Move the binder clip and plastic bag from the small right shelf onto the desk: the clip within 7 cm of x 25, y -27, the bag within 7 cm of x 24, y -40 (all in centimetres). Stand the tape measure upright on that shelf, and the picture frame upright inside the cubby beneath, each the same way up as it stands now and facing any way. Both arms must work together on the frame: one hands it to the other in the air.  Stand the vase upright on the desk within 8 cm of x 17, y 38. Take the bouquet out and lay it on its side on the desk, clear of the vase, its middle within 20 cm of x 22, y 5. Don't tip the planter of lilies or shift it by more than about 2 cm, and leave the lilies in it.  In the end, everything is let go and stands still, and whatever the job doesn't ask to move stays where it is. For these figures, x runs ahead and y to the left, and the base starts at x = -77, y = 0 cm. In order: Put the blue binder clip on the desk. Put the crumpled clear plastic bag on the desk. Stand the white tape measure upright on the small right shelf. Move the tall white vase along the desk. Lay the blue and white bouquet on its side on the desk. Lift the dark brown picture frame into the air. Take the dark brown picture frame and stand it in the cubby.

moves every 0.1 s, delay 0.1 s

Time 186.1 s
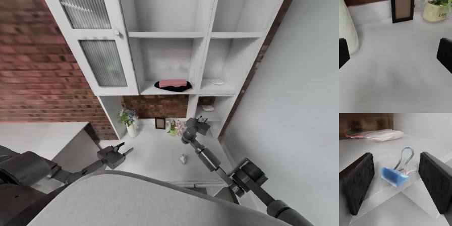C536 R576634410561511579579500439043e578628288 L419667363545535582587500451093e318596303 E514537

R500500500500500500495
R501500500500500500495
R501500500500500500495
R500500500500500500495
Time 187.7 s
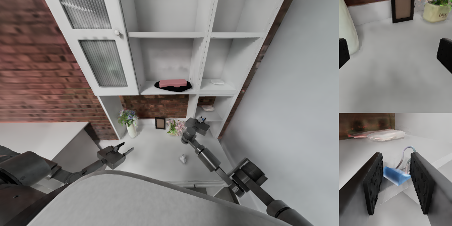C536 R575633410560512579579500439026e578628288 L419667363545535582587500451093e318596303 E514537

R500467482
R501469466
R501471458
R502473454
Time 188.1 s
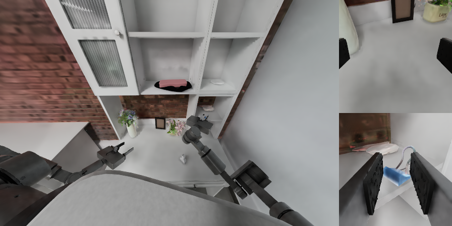C536 R575620400560512579580499439026e581631286 L419667363545535582587501451093e318596303 E514537

R502485473
R501497493
hold
hold
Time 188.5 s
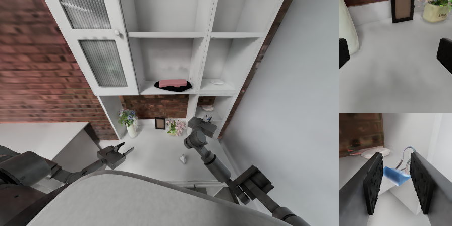C536 R575615391560511579579499439026e584635283 L419667363545535582587501451093e318596303 E514537

hold
R500503502e502501498
R499515508501497499500e507507494
R498532514501492497500e514514486
R497551517501489497500e520521479
R495568515500487498500e522523474
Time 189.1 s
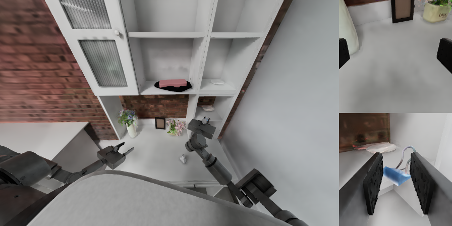C536 R575624395554509584584499446026e587639279 L419667363545535582587501451093e318596303 E514537

R493581510497485499500e523524470
R491593502495483500500e525524466
R491597492494483502500e525522465
R491593483493485503500e522518467
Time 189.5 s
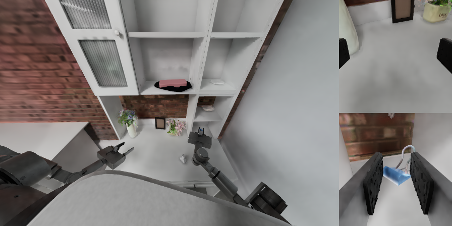C536 R571659398533512594594498467026e597648267 L419667363545535582587501451093e318596303 E514537

R493585478492487503500e519514471
R495566479493490503500e514510477
R497539485496494502500e508506485
R499515494e503502494
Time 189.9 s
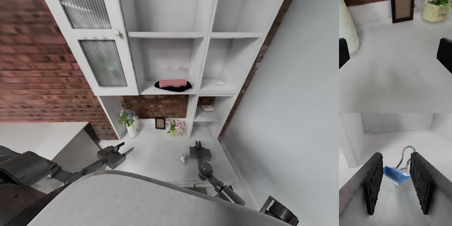C536 R568692390516524596599500484026e604654255 L419667363545535582587501451093e318596303 E514537

R500502499
hold
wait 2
R500503500
R500507500
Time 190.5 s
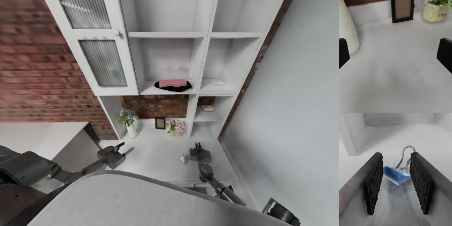C536 R568695389515524596599500485026e604655254 L419667363545535582587501451093e318596303 E514537

R500508500e487504491
R499507500e485505489
R499507498
R499503499
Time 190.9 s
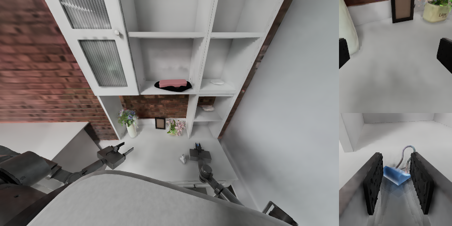C536 R568697389515524596599499485026e601656252 L419667363545535582587501451093e318596303 E514537

R500501500500500500516
R499500500500500500516
R500499500500500500505
hold
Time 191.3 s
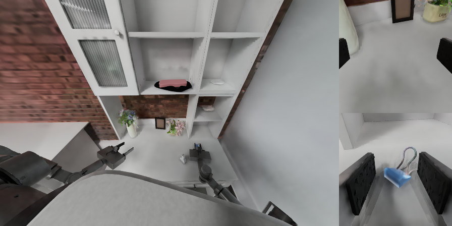C536 R568698389515524596599500485042e601656251 L419667363545535582587501451093e318596303 E514537

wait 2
R500477496
R501455493
R506449494498500501500e517501492
R509449497497499501500e519498499
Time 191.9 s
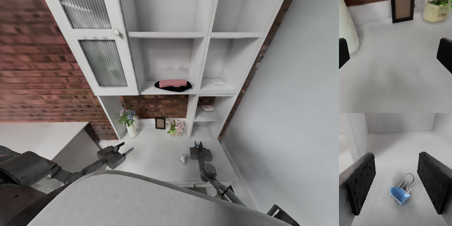C536 R567685388514524596599499486042e604656250 L419667363545535582587501451093e318596303 E514537

R511449499498498502500
R512450500497498501500
R513447502497499501500
R512447502497499501500
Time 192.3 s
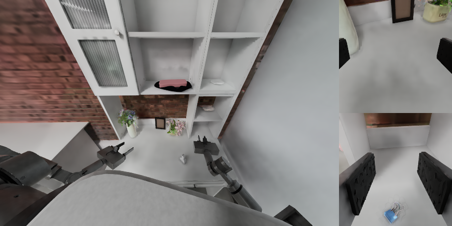C537 R571664387511529595599499488042e613654253 L419667363545535582587501451093e318596303 E514537

R512448502497498500500
R512448502497498501500
R511448501497498501500
R511446502498498500500
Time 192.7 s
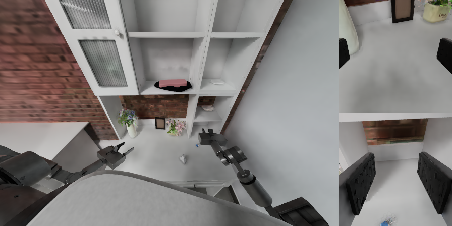C537 R576642387509534594600500491042e620647263 L419667363545535582587501451093e318596303 E514537

R511446502498498500500
R512446502497498501500
R507468501
R502490500
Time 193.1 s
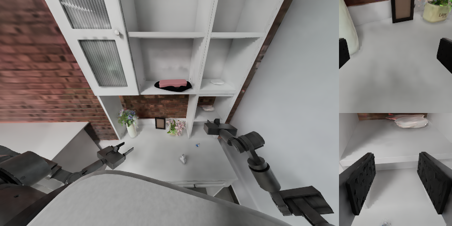C537 R581621388506537593600500493042e624638274 L419667363545535582587501451093e318596303 E514537

hold
hold
hold
R501498503e499499502
R504496512501502500500e496497505
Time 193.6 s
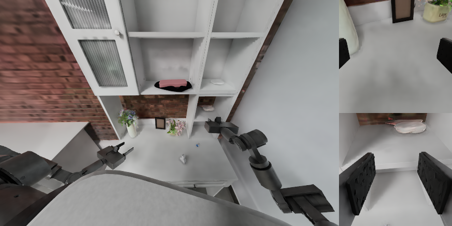C537 R581620389506537593600500493042e625637276 L419667363545535582587501451093e318596303 E514537

R508494524501503501500e493494509
R511492534502504502500e490491513
R515491542502505502500e488489516
R517491548502505501500e485486519
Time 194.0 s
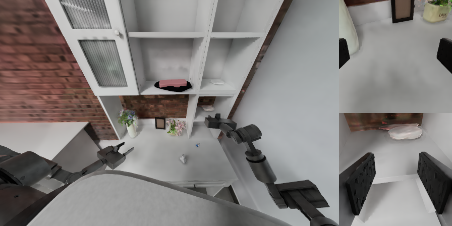C537 R586619400510536593599502488042e622634279 L419667363545535582587501451093e318596303 E514537

R518492550502505501500e483484520
R518495551502505501500e482482521
R516498550501505501500e480481521
R514501546500504500500e479480520
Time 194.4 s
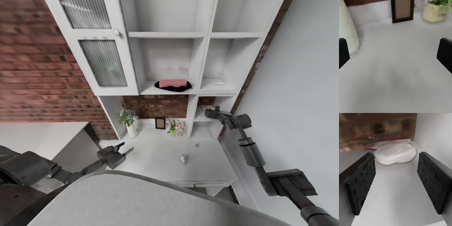C537 R594617421517534592598504480042e615628288 L419667363545535582587501451093e318596303 E514537

R510504543500503499500e480479519
R507507538e481480517
R504509533499501499500e481481515
R501511527e482481514
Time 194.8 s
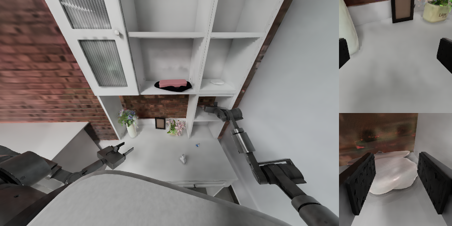C536 R599620439521535591597503476042e606620296 L419667363545535582587501451093e318596303 E514537

R497510522499500499500e485483511
R497510517499500498500e487485509
R496507512e490489507
R497504506e495494503
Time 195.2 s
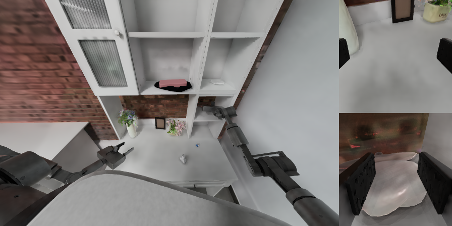C536 R599625447522535591597500476042e600613300 L419667363545535582587501451093e318596303 E514537

Re498497502
hold
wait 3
R500505500
R500510500
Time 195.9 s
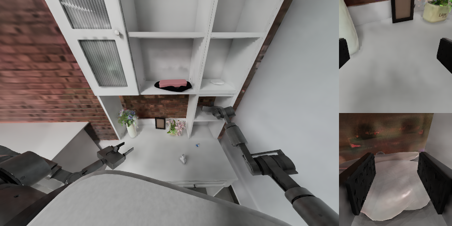C536 R598626448522535591597500476042e599612301 L419667363545535582587501451093e318596303 E514537

R500511500
R500511500
R501509500
R500507500e492502498
